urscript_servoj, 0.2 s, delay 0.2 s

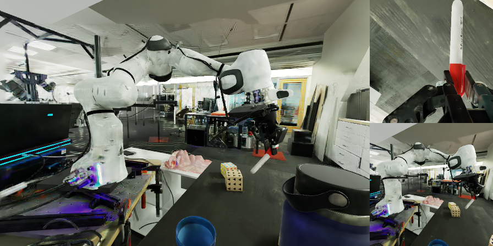R joints -106 -52 99 -123 74 126 -71, 604 -10 162, 25 1 -97, -41 91 -10, 20. Camera 344 -537 316, -8 99 -12, 100 8 1
servoj([-1.8468, -0.9156, 1.7196, -2.1533, 1.2857, 2.2066, -1.2424])
rq_move(197)

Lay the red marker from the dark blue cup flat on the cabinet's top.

servoj([-2.0539, -1.0906, 1.8565, -1.8338, 1.0802, 1.9927, -1.0791])
rq_move(254)
